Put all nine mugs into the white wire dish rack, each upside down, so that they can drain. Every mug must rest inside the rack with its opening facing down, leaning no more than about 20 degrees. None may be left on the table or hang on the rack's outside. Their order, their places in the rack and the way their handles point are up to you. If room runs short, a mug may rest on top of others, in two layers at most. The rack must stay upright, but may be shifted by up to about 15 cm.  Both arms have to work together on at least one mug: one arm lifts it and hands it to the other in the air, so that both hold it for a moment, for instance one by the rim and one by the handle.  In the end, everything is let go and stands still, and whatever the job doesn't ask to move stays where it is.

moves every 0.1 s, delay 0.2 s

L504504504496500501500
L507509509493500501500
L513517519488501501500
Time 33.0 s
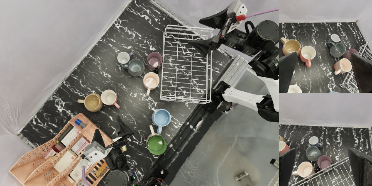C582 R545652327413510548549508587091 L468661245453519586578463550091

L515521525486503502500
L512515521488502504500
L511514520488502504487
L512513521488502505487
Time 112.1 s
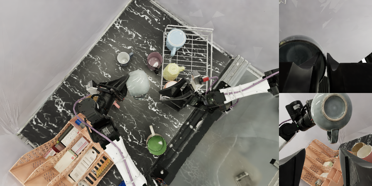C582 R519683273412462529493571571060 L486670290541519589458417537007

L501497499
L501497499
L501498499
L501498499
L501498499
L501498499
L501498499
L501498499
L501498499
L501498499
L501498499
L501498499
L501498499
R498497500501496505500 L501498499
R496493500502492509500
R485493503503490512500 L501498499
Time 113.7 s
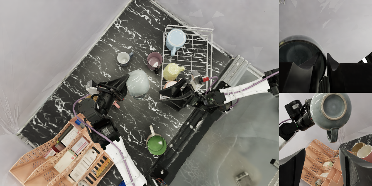C582 R519683273412462529493571571060 L486669290541519589459416536007

R477494504503488514500
R468497502503488512500
R468494499501488511500
R476487497500490511500
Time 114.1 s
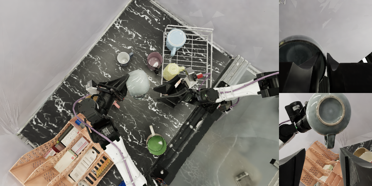C582 R512685277413456524486567573060 L486669290541519589459416536007

R482486496499492509500
R486489497499495507500
R487493498499496504500
R488496500498497503500
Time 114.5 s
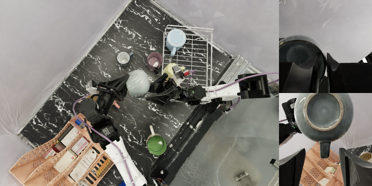C582 R502685277415451517478565573060 L486669290541519589459416536007

R490498501498498502500
R492499502
R493499501
R493498501
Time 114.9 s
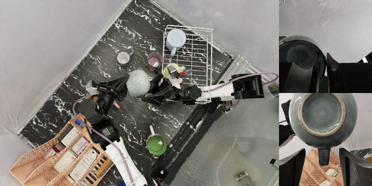C582 R498684276415449516475564573060 L486668290541518590459416536007

R492498501498499501500
R493498501
R496499501499499500485
R498501501499499500485
